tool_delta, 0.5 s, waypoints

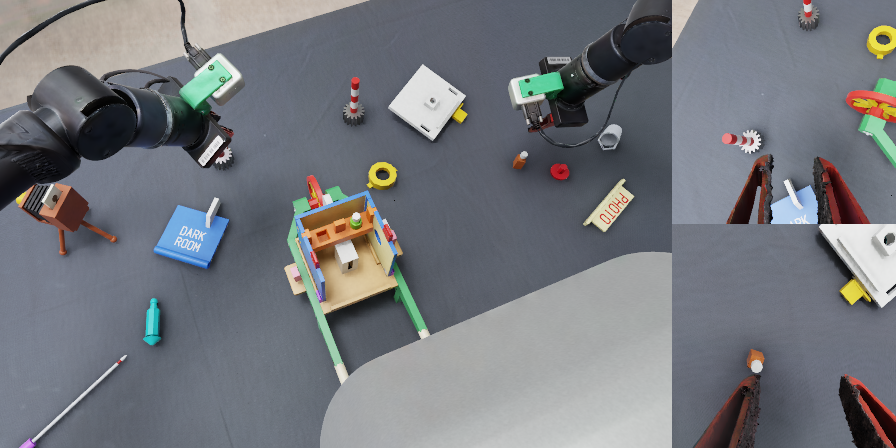R 325 636 481, -26 95 18, -15 -22 96, 40. L -159 538 383, 30 81 51, 68 20 -71, 21. Camera 783, 0 91 41, 100 0 0

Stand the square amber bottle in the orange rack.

R457469547515500547501 L500499498500500500501
